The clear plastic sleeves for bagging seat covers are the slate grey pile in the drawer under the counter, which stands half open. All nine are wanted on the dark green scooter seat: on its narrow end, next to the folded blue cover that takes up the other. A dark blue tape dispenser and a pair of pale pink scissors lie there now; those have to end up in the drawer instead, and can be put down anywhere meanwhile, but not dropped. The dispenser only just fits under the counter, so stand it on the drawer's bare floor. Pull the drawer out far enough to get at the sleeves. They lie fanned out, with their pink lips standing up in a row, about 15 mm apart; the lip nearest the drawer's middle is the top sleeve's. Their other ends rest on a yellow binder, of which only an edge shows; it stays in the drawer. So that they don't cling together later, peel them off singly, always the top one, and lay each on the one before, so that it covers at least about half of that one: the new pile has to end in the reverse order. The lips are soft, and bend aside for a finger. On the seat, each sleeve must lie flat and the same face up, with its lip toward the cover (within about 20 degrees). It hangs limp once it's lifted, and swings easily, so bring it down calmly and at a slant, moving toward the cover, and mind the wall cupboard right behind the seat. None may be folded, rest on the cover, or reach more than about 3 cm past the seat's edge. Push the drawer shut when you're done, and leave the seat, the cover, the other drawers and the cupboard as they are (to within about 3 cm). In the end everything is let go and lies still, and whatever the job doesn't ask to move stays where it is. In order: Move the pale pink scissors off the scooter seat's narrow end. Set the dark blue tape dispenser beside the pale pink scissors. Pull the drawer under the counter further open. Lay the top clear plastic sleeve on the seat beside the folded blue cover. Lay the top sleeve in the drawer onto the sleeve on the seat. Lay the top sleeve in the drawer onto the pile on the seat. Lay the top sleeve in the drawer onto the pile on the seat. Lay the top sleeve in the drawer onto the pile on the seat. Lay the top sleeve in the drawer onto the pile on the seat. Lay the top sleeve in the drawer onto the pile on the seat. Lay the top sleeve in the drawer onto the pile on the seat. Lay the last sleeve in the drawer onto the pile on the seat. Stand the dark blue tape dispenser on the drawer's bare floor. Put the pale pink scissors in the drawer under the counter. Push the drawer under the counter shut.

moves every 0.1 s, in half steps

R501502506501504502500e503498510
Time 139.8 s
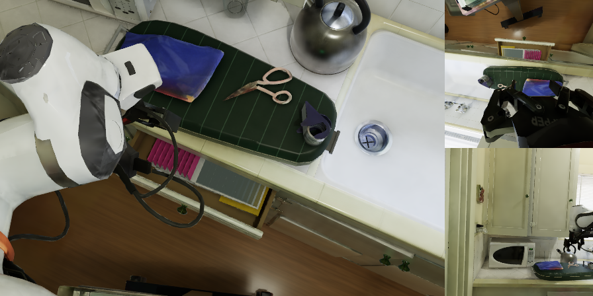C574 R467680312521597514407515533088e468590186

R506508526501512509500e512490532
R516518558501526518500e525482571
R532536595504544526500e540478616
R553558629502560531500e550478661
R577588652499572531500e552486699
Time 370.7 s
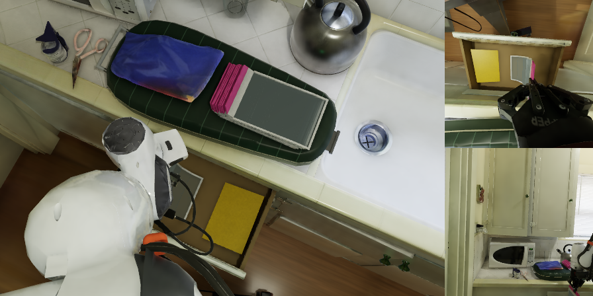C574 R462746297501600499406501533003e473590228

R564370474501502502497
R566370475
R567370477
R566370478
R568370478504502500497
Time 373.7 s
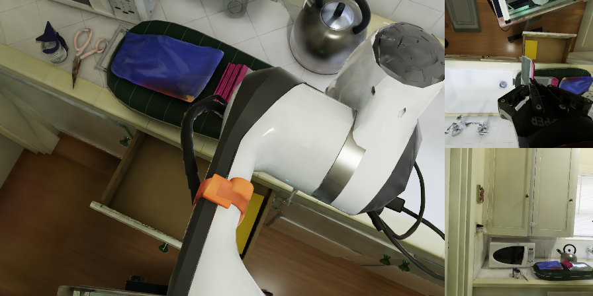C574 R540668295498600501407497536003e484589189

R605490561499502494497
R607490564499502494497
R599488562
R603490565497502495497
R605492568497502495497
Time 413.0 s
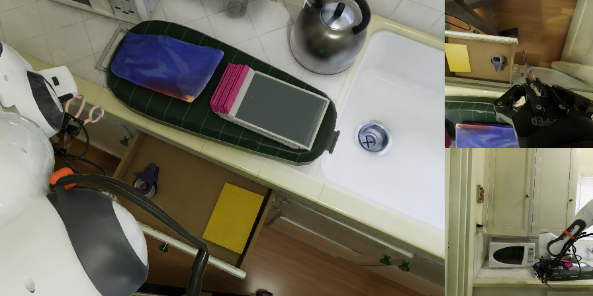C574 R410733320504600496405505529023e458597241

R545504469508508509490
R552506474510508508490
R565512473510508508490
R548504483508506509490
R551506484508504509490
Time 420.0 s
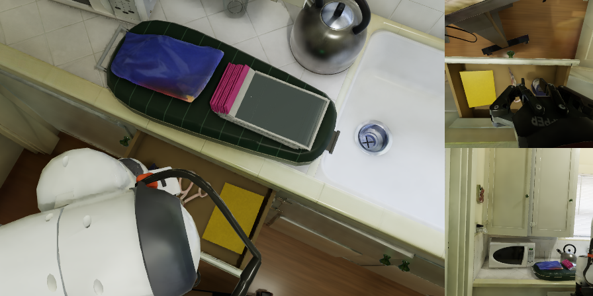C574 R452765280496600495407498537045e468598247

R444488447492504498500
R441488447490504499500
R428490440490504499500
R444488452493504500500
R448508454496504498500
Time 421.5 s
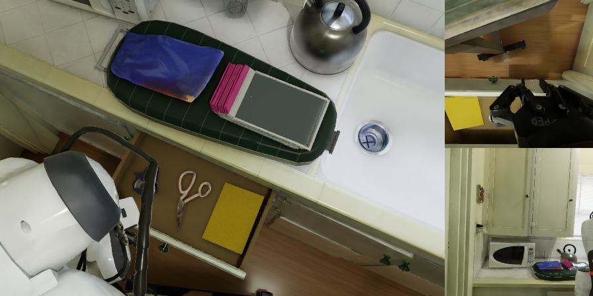C574 R432777266498600497407499537045e447609254

R499528503505506497500
R501526502505506497500
R501524502506506494500
R500518500504504495500
R498512501502504496500
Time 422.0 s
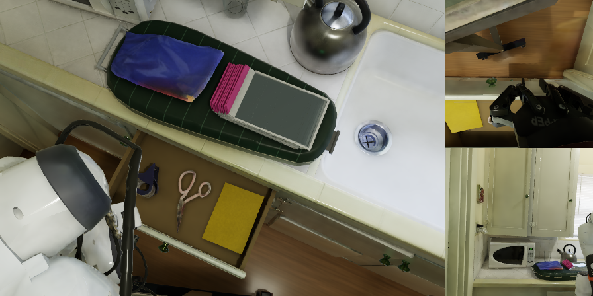C574 R432781266499600499407500537045e444613257

R498506501
R501504502
hold
hold
hold
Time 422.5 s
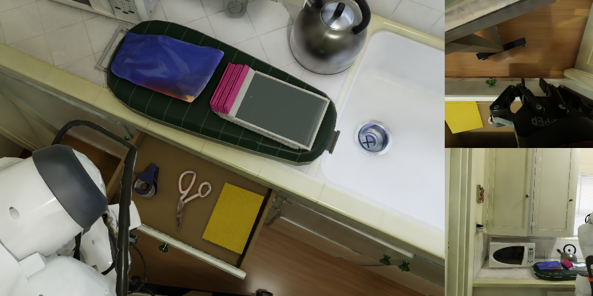C574 R433782266500600499408500539045e442614257

hold
hold
hold
hold
hold
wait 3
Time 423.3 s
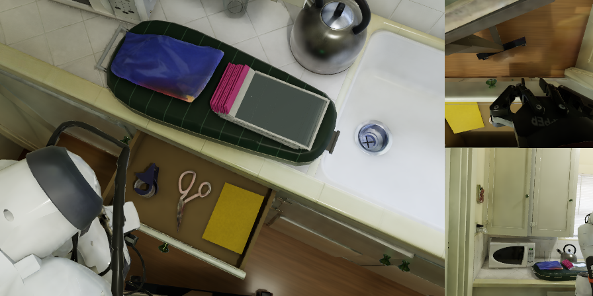C574 R432782266500600500408500540045e441614256

R507500519503498501475
R514500536504498500475
R527500561506500499477
R534500578507498496487
R530500566505496497500
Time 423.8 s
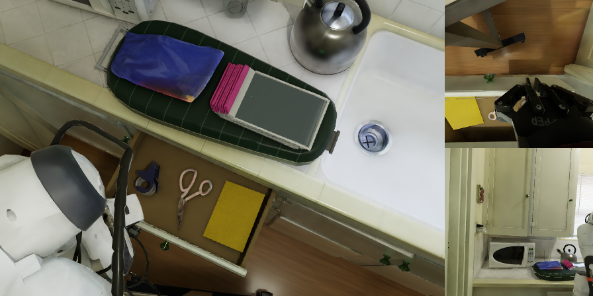C574 R435782273501600503408499540020e442614257

R539500579505498497500
R543500589507498496500
R538500577
R541500585507498496500
R544500590509498495500
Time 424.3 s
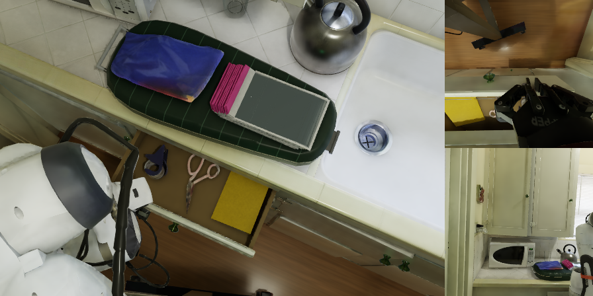C574 R440782286503600508408499540020e443616259

R537500575508498493500
R540498583512498493500
R543498589517498490500
R535498575516496491500
R540498583519498489500
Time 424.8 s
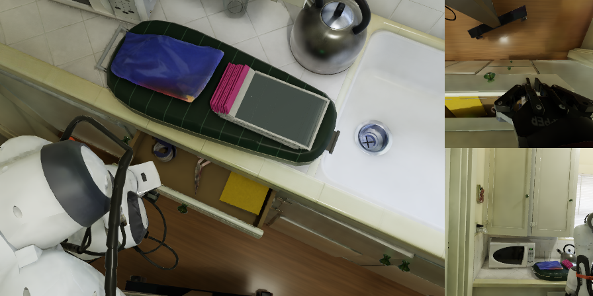C574 R446782298506599516408499540020e442618261

R541498590523498489500
R538498580520498491500
R539498586522498490500
R538498584522498490500
R537498583519498489500
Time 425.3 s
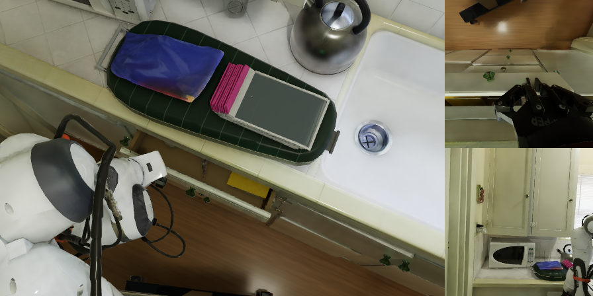C574 R451782310511596527408499539020e438623262

R531496565516500491500
R527496558514500492500
R525496550512498493500
R523496547512498493500
R522496545512498493500
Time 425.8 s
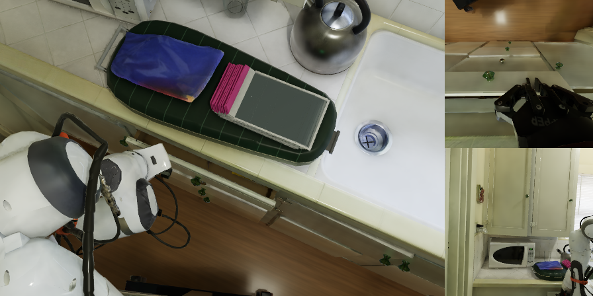C574 R454782318513593533408499539020e436627264

R520496542510500494500
R519494540509500492500
R518494538508500493500e483516498
R519494536508498493500
R517494532509500495500
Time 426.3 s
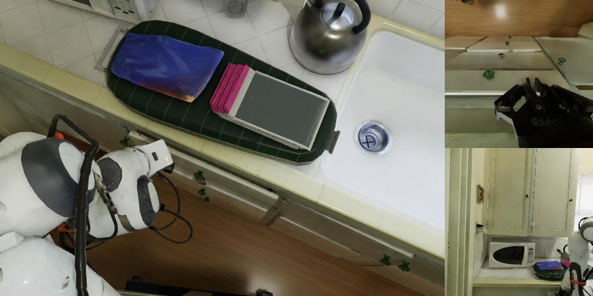C574 R456782322515592537408500539020e434629264

R513496527505500497500
R510496522
R508496518
R508496514
R508496514
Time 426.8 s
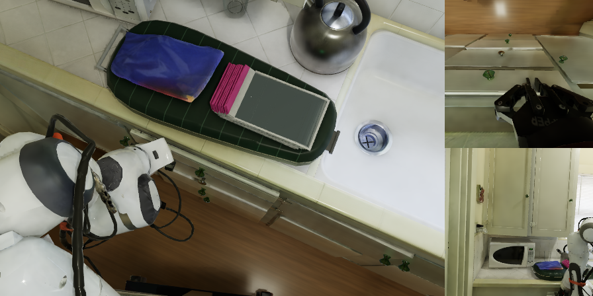C574 R457782324516591538408500539020e434630264

R507496512
R506496510
R504496507
R502498503
R502498503
R502498503
R502498503
R502498503
R502498503
R502498503
R502498503
R502498503
R502498503
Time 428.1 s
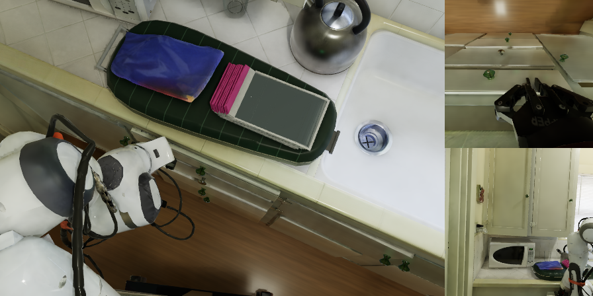C574 R457782325516591538408500539020e434630264

R499488494500500500540
R493480483498500501540
R484458461493500504540
R475440438489502504540
R467424413483502507540
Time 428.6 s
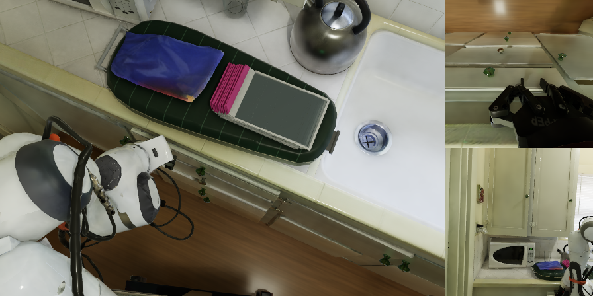C574 R456778324516591539408500539053e434627262

R460416392477502509539
R461426391477502509531
R468436398479500508522
R479458417484500505514
R489474434488500503505
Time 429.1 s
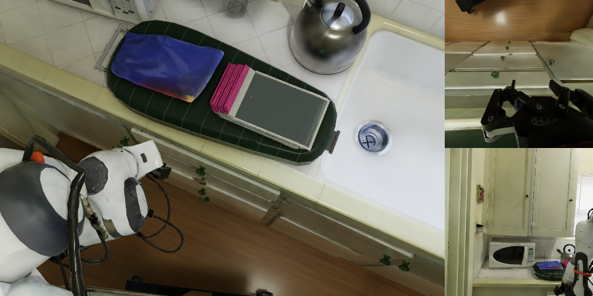C574 R451768315512594533408498539088e437613252

R497488448489500502500
R499496454488500500500
R497498460488498500500
R496496461491498501500
R492494467494498501500
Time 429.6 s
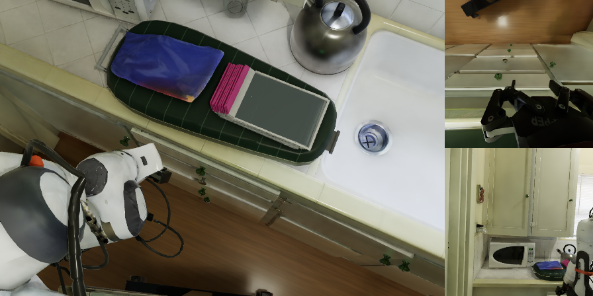C574 R452767311513594530408500539088e438611250

R492494475
R491496484
R494498494
hold
R502504503
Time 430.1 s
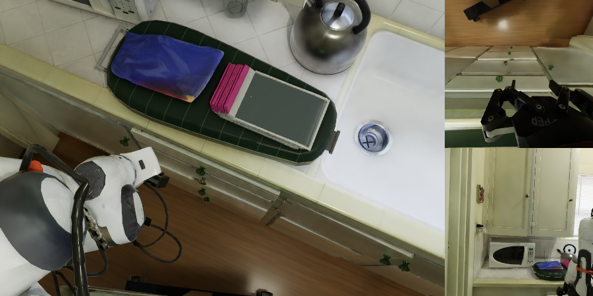C574 R450766308512595528408500539088e439609248

R502504503
R502504503
R502504503
R502504503
R502504503
R502504503
R502504503
R502504503
R502504503
R502504503
R500504504
R499502505
R499500505
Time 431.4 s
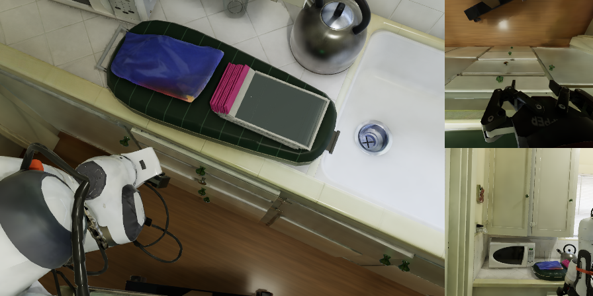C574 R451767308512595528408500539088e439610249

R499500505
hold
hold
hold
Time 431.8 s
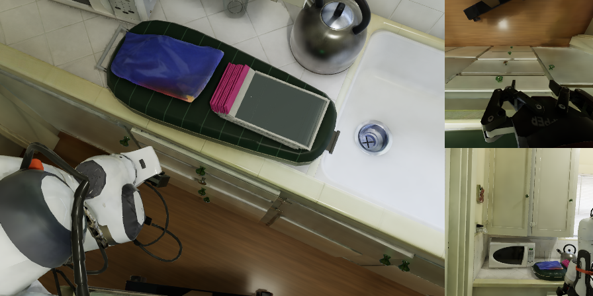C574 R450767309512595528408500539088e439610249

done
